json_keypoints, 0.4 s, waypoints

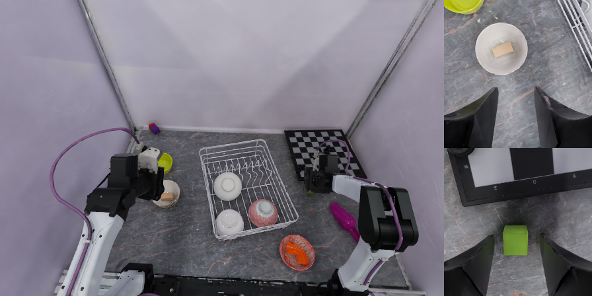R 409 -314 23, 55 -4 -83, -7 -100 0, 52. L 259 285 234, 71 -16 -68, -21 -98 0, 40. Camera -120 47 885, 65 3 -76, 5 -100 0
{"right": {"points": [342.1, -309.5, 123.0, 411.1, -278.2, 23.3, 406.0, -349.5, 23.1]}, "left": {"points": [173.5, 303.6, 315.9, 252.6, 255.5, 233.9, 265.3, 313.8, 233.6]}}

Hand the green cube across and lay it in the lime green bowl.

{"right": {"points": [342.1, -309.5, 123.0, 411.0, -280.1, 23.3, 406.3, -347.5, 23.1]}, "left": {"points": [173.5, 303.8, 315.9, 252.7, 256.1, 233.8, 265.3, 314.6, 233.7]}}
